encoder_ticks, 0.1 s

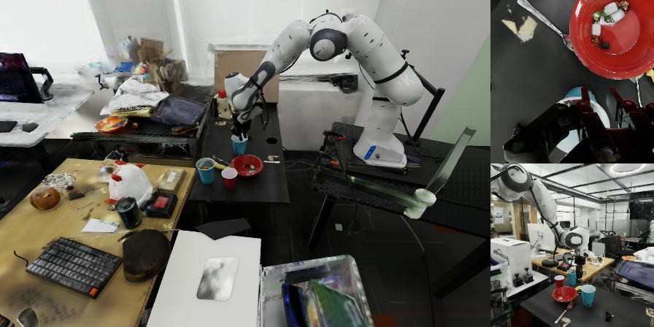R joints 15 49 -14 -97 13 136 22, 625 19 163, -15 -3 -99, 47 88 -10, 23. Camera 201 1063 926, 28 -71 -64, -93 -37 0
2222,2602,1883,941,2197,3598,2304,23

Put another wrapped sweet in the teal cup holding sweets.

2309,2550,1849,808,2171,3680,2387,23
